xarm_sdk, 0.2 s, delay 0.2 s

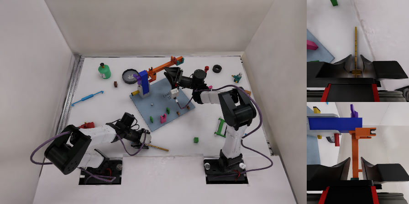R 451 -23 197, 30 95 0, 0 0 100, 35. L 111 76 20, -23 -83 -51, -96 28 -2, 32. Camera -169 41 950, 50 1 -87, -1 -100 -1
right.set_servo_cartesian([450.5, -22.6, 197.4, 89.8, 0.1, 162.7])
right.set_gripper_position(317)
left.set_servo_cartesian([111.3, 75.5, 19.6, -177.5, -59.1, -108.4])
left.set_gripper_position(291)

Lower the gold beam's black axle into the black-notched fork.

right.set_servo_cartesian([450.4, -22.7, 197.2, 89.9, 0.1, 162.7])
right.set_gripper_position(315)
left.set_servo_cartesian([111.2, 75.4, 19.6, -177.5, -59.1, -108.5])
left.set_gripper_position(0)
